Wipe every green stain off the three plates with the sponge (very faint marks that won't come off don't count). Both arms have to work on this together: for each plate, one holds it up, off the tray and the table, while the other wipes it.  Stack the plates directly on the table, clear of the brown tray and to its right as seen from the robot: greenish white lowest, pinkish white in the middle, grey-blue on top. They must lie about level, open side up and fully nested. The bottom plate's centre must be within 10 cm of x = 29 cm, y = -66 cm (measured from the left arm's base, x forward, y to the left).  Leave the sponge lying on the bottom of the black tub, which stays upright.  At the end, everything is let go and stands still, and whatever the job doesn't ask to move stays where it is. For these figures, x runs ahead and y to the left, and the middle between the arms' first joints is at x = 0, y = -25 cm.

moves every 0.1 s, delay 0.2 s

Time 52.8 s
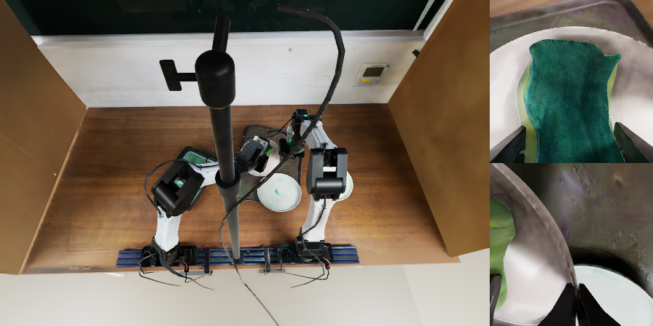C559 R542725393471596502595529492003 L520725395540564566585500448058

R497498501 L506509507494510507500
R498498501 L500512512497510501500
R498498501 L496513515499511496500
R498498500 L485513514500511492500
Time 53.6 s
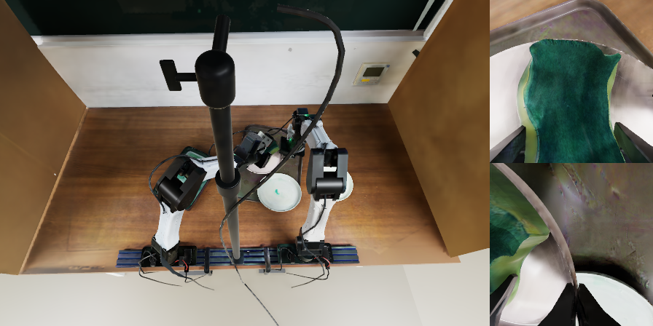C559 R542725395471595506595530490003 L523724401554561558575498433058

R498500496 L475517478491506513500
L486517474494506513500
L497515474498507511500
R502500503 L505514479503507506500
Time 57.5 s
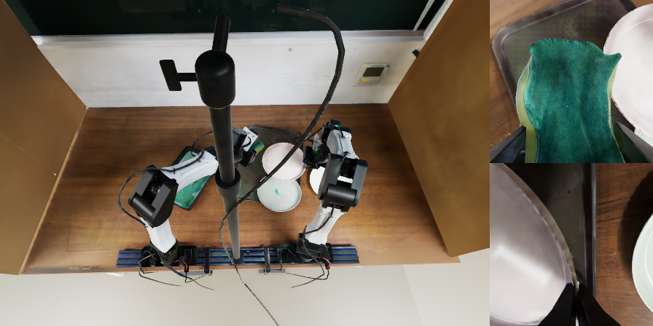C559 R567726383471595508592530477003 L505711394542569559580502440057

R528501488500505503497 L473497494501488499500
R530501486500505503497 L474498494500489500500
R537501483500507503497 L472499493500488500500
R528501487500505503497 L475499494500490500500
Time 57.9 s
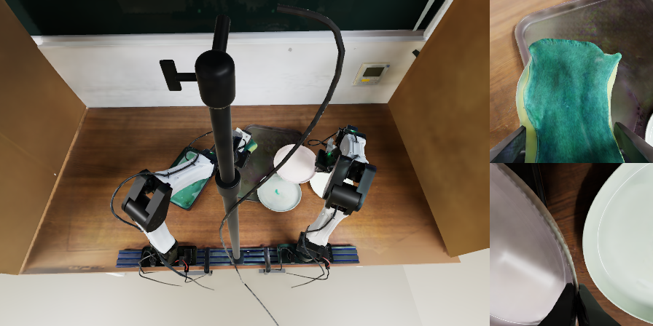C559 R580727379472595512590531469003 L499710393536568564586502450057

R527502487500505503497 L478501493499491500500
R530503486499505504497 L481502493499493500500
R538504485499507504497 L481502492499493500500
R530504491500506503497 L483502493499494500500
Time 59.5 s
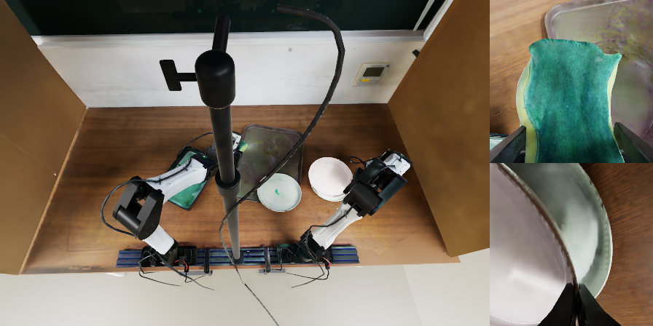C559 R612735364472594517583533455003 L491710392528568568592501460057

R508513499499502502497
R507513499499502503497
R505515498499502503497
R505514498498502503497
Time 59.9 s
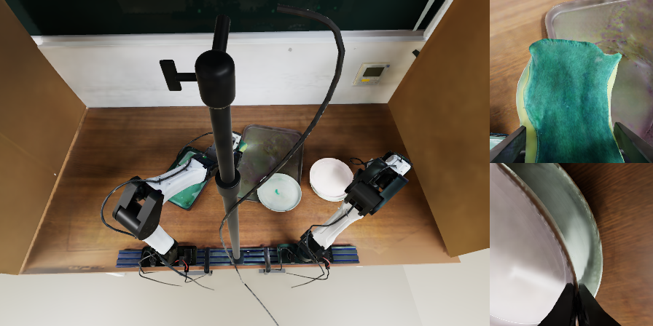C559 R613737364472595517583533455003 L491710392528568568592501460057

R503513497498502503497
R502512497498502504497
R502511497498502504497
R501511496498502504497
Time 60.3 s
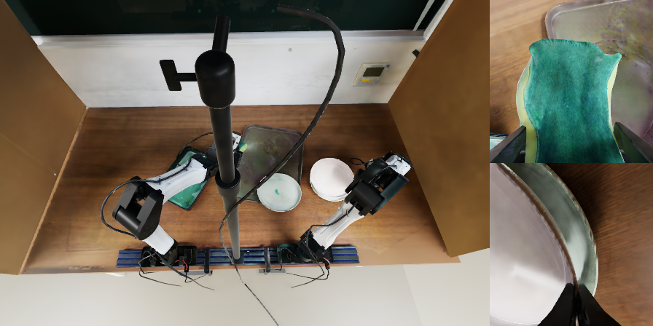C559 R614738365473595518583532455003 L491710392528568568592501460057

R501511497498502504497
R501508498498501503497
R501504500
R502500502
R503498503
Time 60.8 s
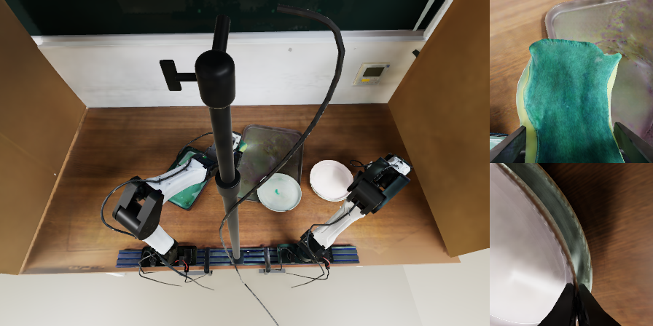C559 R614741364470594516582534454003 L491710392528568568592501460057

R503498503
R502498502
hold
hold
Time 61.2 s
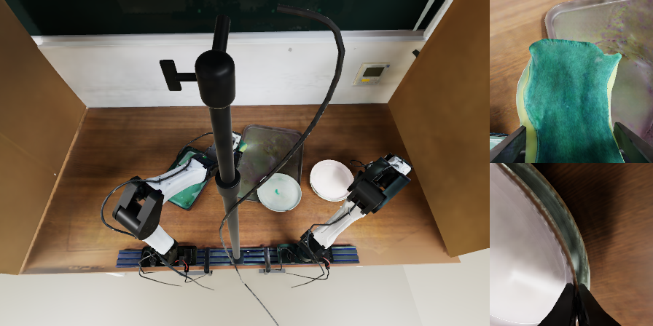C559 R614741364471594516582533454003 L491710392528568568592501460057

hold
hold
R500500500500500500527
R500499500501500500527
R500493499500500500517
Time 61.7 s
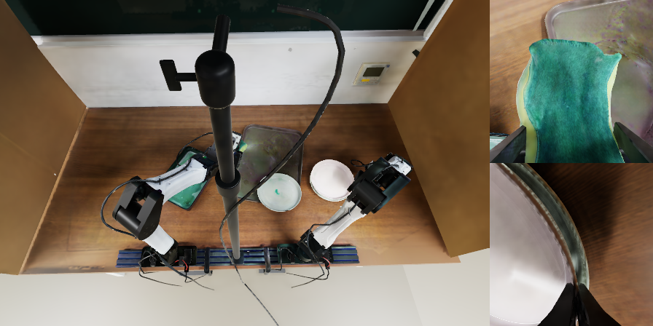C559 R615741364471594517582534454012 L491710392528568568592501460057

R500488498
R502475499
R504465500
R498461499502500497500
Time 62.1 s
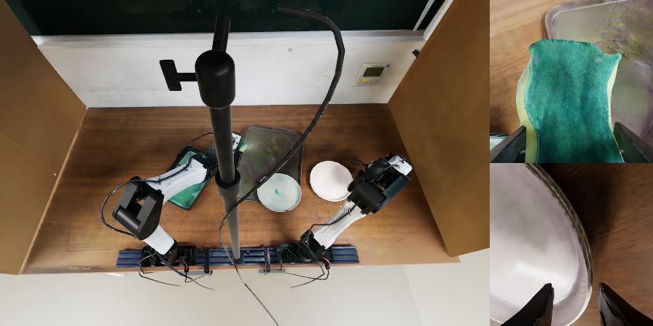C559 R614739364469594516581535453029 L491710392528568568592501460057

R491460497502500495500
R477467494502500495500
R467477492500501495500
R461488490498501498500
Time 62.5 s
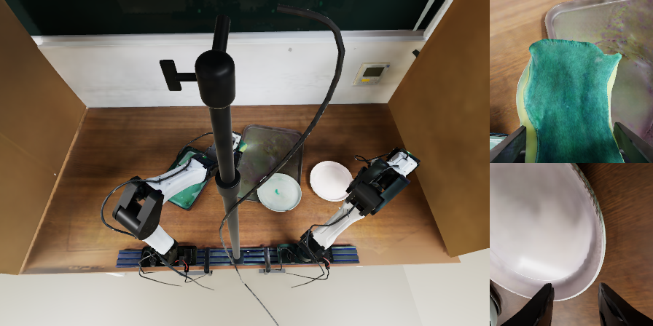C559 R612728363469594516581535453029 L491710392528568568592501460057

R457496488497502499500
R457499487497502498500
R453499486496503498500
R467498490497502497500
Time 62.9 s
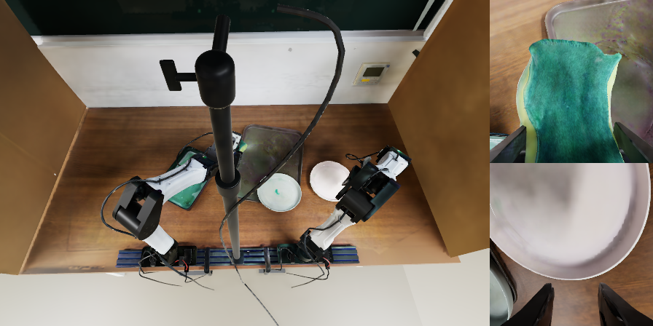C559 R601726360469594515581534453029 L491710392528568568592501460057

R468499489497503497500
R465501487497503497500
R456501484496503498500
R469501487497503497500
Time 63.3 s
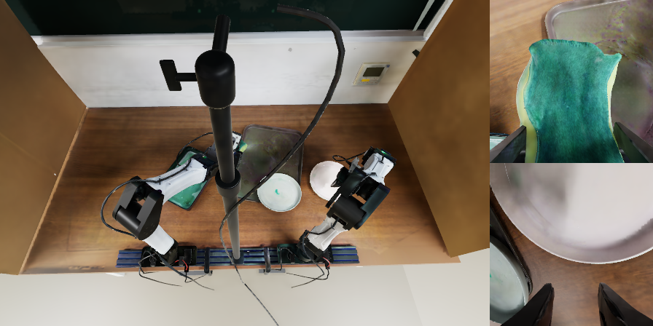C559 R590725358469594513581533452029 L491710392528568568592501460057

R470502487496504497500
R465503486496504497500
R459503484496503497500
R471503486497504497500
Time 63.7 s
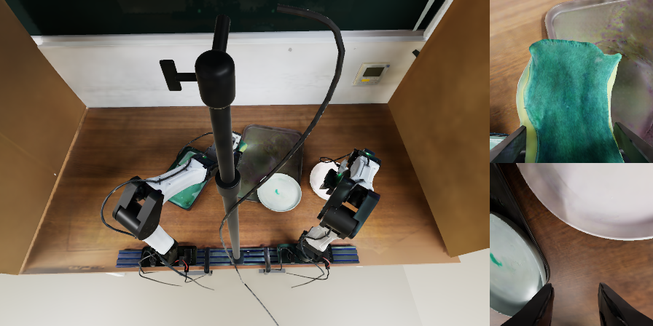C559 R576725355469595511581532451029 L491710392528568568592501460057

R477504487497504497500
R478505487496504497500
R478504487497503497500
R482504489497503497500
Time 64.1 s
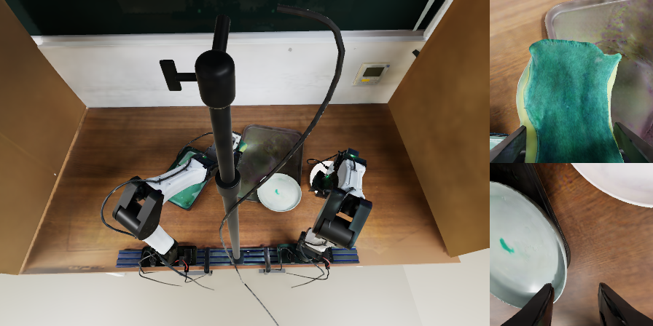C559 R567725353470595509581531449029 L491710392528568568592501460057

R486504490498503497500
R488505490498503497500
R493505490498502496500
R494505491499502496500
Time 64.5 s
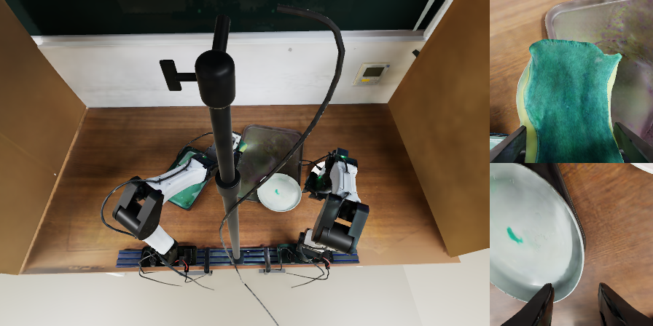C559 R562725352470595508580530448029 L491710392528568568592501460057

R493505491499502496500
R492505490498501496500
R492505490498501497500
R495505490498501497500
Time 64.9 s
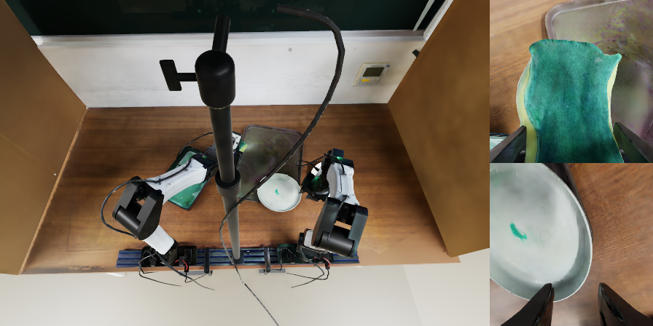C559 R558725352470595508580529447029 L491710392528568568592501460057

R498505491499501496500
R499504492499501496500
R500505492499501496500
R501505492499500496500
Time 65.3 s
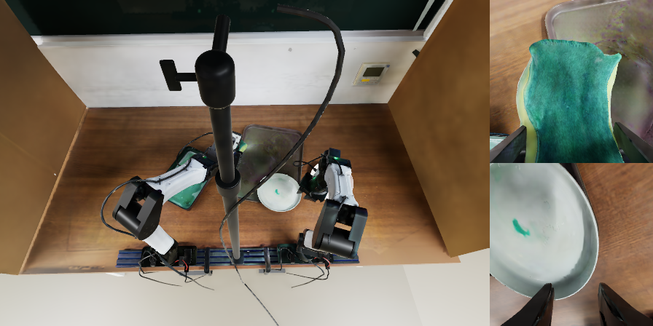C559 R557725351470595508579529446029 L491710392528568568592501460057

R501505492499500496500
R501504494499500497500
R501502496
R501501498
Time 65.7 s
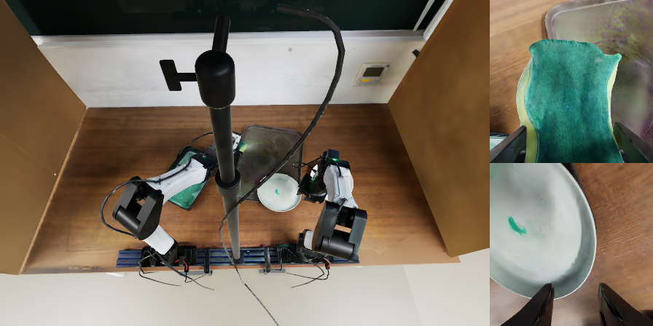C559 R557725350472596507580527446029 L491710392528568568592501460057

hold
hold
hold
hold
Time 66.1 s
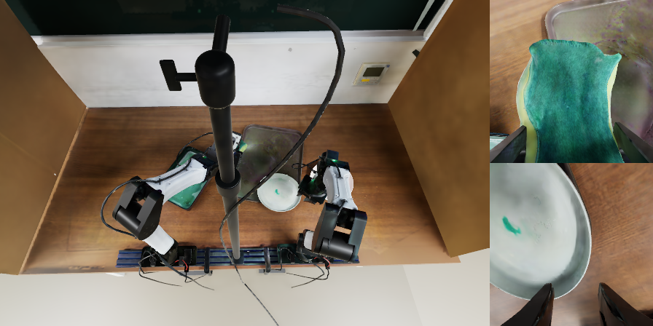C559 R557726349474596507580526446029 L491710392528568568592501460057

R500506500
R500512500
R500521498
R500524497498500499500
R500524496497500500500
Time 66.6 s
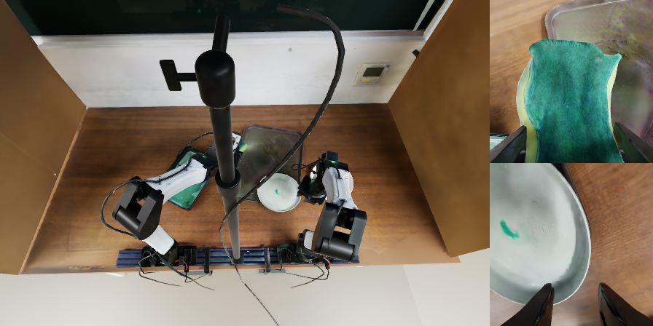C559 R557729350474596509580527446029 L491710392528568568592501460057

R500519496496500500500
R500516496496500500500
R500515498
R499514498
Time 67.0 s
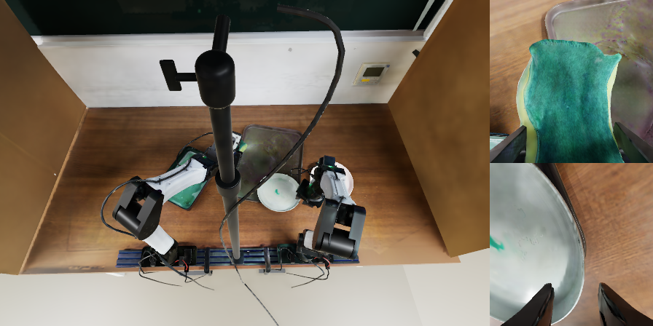C559 R557734349475596509580526447029 L491710392528568568592501460057

R499513497
R499512497
R500510497
R499510497
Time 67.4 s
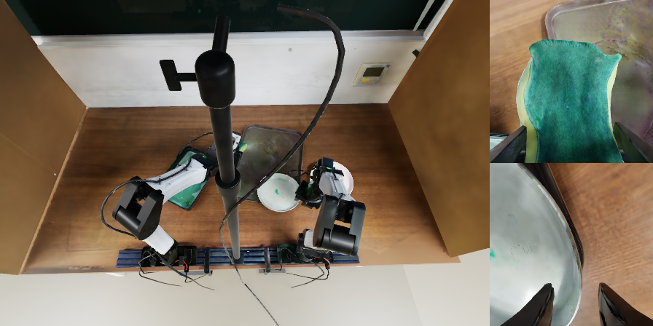C559 R557738350475596509581526447029 L491710392528568568592501460057

R499510498
R499508498
R499506497
R500504498
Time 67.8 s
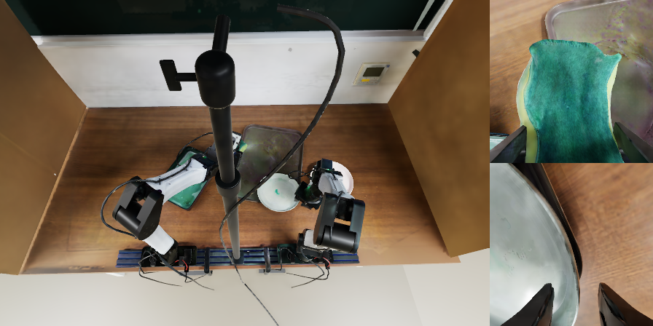C559 R557740349475596508581526447029 L491710392528568568592501460057

R500504498
R500504498
R500504498
R500503499
hold
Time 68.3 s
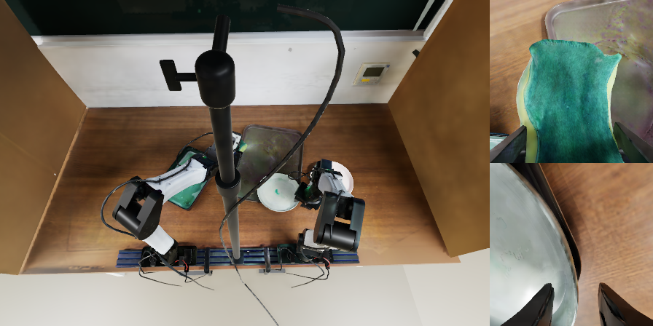C559 R557741349474596507580525446029 L491710392528568568592501460057

hold
hold
hold
R500500500500500500470
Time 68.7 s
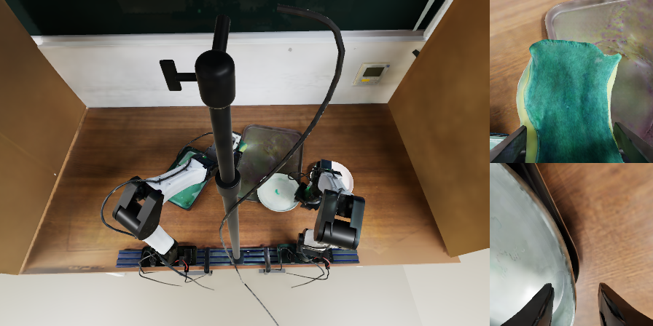C559 R557741349474596506580525446029 L491710392528568568592501460057

R500500500500500500470
R500500500501500500491
hold
hold
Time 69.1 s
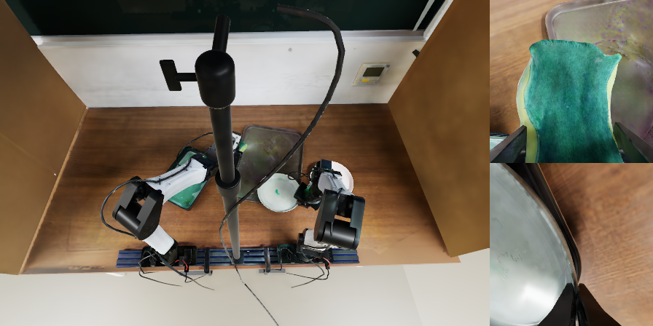C559 R557741349474596506580525446003 L491710392528568568592501460057

hold
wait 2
R501496500
R501493500
R501481500
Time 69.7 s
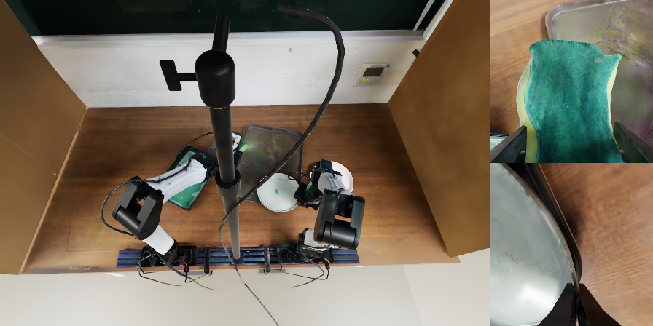C559 R557741349474596506580525446003 L491710392528568568592501460057

R501470502
R500461515504498499497
R498456528508497500497
R492464539508493500497 L501500500
R487472544508489501497
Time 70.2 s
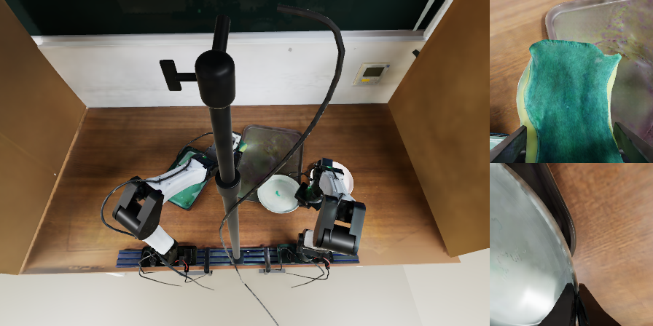C559 R557735347475597502581522445003 L491710392528568568592501460057

R486481539506490502497
R485487538504489503497 L507500501
R482488541504487503497 L513500502
R480488547505485503497 L517500504
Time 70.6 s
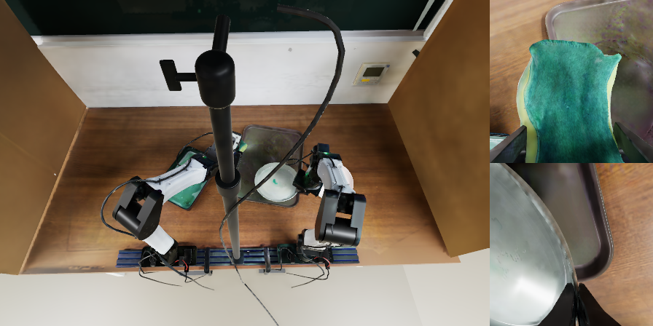C559 R554728358476597505586524454003 L491710392528568568592501460057

R484489535505489503497 L516500505
R484490535505488504497 L526501507
R481490539505487504497 L535502509
R478489547506484504497 L543502510
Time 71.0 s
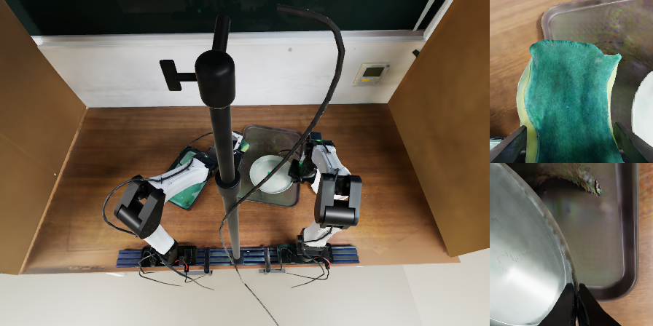C559 R551727369475597503590524465003 L493710392529568567592501460057

R482490533505488504497 L531501508
R483490531504488505497 L529504508
R483490531504488505497 L530505509501497501500
R481491534504488505497 L534507509
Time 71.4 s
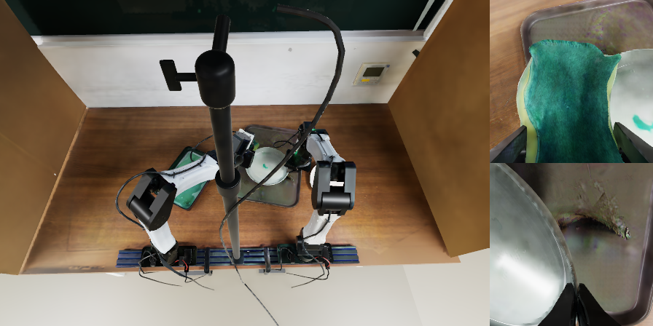C559 R547727380475597503594525477003 L503711394529568567591501459057

R482491527504489505497 L529507506
R485491521503491505497 L522508506
R487492517503493504497 L518509505
R488493515503494504497 L517510504
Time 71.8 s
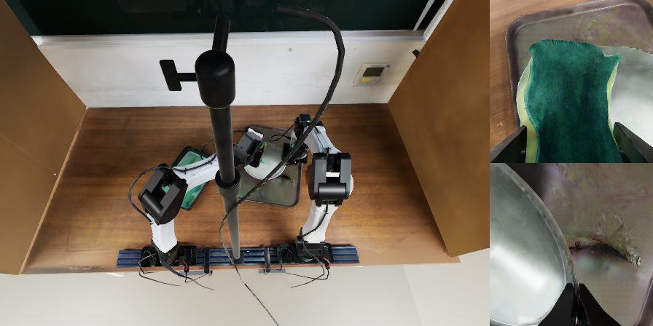C559 R545726388473596504595527485003 L511713395529569567591501459057

R488493513502495504497 L517509504
R489493512502495504497 L517506505
R490493511502496504497 L515504505
R490493509502496504497 L514505505
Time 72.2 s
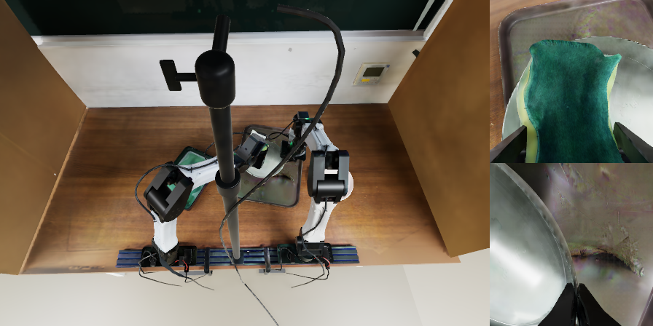C559 R544726391473596504596527488003 L513716395527570566592502460057

R491493508502497504497 L514507504
R491493507501497504497 L513507504
R491493507501497504497 L512505503
R491493507502497504497 L511503503
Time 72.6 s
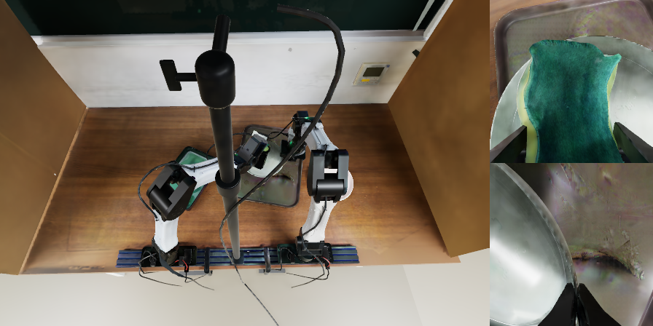C559 R544726391473596504596527489003 L515718395528569567592502460057

R492495506502497504497 L511502503
R495497503501498503497 L511502503
R497498502 L510502503
L508502502
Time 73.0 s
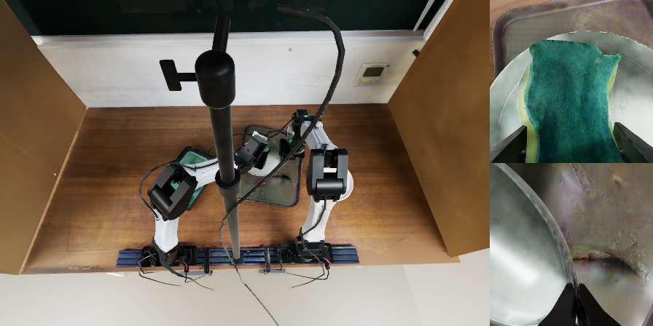C559 R542725393470595504595530492003 L516718396527569567592502460057

L504500502
L502499502
hold
hold
